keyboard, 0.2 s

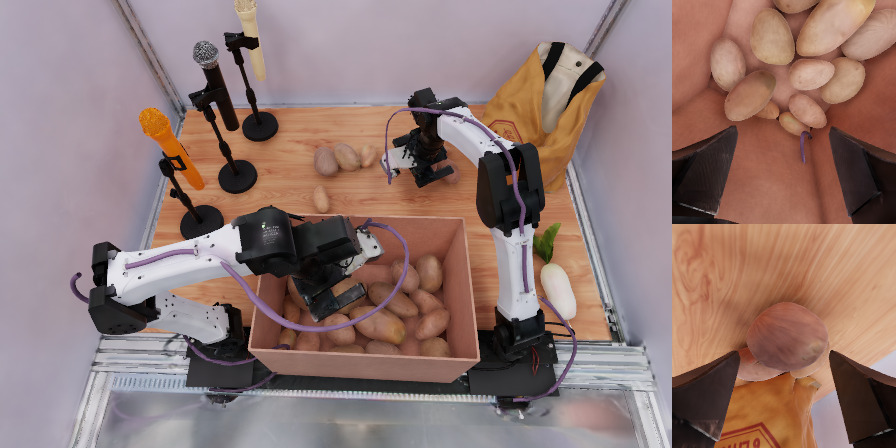R 199 890 664, -10 98 17, -42 -20 88, 91. L -68 737 263, 30 94 15, 43 1 -90, 91. Camera 947, -5 88 48, 100 5 0

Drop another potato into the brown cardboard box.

R> f11 w2
